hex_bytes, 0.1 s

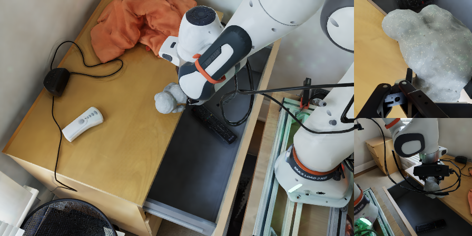R 27 925 573, -7 100 2, 33 4 -94, 69. Camera 1001, 0 89 46, 100 0 0

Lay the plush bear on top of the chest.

74F7C38077F67EA7F9ACF
